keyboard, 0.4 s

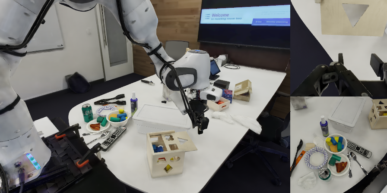R 230 446 573, 13 99 1, -18 1 98, 50. Camera 635, 0 44 90, 100 1 0

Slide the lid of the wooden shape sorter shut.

> x1
